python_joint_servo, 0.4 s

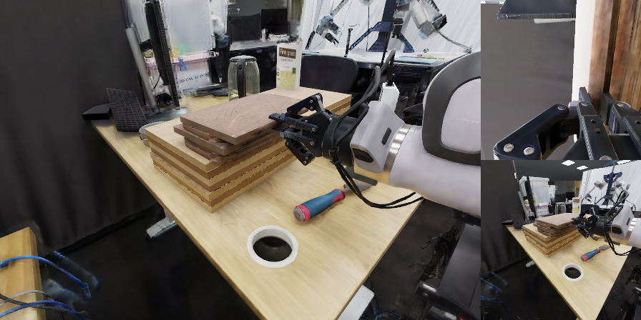R joints 13 6 23 -165 -151 98 82, 469 198 189, 99 13 -1, 0 0 -100, 15. Camera 164 513 357, 70 -51 -50, -61 -79 -4
arm.servo_j([0.228, 0.111, 0.408, -2.882, -2.633, 1.704, 1.438])
arm.gripper.move(0.015)

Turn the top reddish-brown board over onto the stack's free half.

arm.servo_j([0.227, -0.109, 0.415, -2.891, -2.574, 1.933, 1.423])
arm.gripper.move(0.000)
